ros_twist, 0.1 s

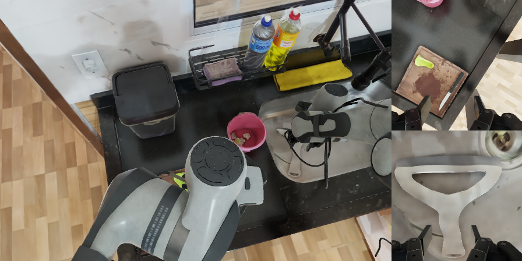R 515 -464 -99, -17 6 -98, -43 -90 2, 60. L 327 -18 326, 1 -3 -100, -86 -51 1, 66. Camera 221 41 1033, 38 -10 -92, -24 -97 0

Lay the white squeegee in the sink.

right_twist: {linear: {x: -0.032, y: 0.045, z: 0.200}, angular: {x: -0.02, y: -0.14, z: 0.23}}
right_gripper: {position: 0.060}
left_twist: {linear: {x: 0.000, y: 0.000, z: 0.000}, angular: {x: 0.00, y: 0.00, z: 0.00}}
left_gripper: {position: 0.066}
